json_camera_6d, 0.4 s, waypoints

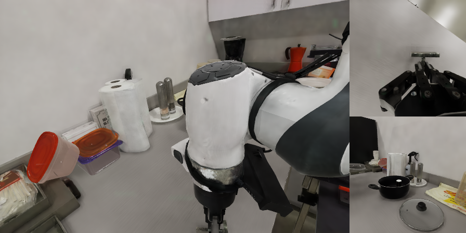R 82 241 364, 9 89 44, -14 45 -88, 8. Camera 437, -12 -89 -44
{"arm": {"position": [0.082, 0.241, 0.364], "rotation": [0.986, -0.023, -0.163, -0.135, 0.454, -0.881], "gripper": 0.008}}

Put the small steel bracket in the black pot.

{"arm": {"position": [0.117, 0.101, 0.478], "rotation": [0.945, 0.032, -0.325, -0.304, 0.448, -0.841], "gripper": 0.000}}
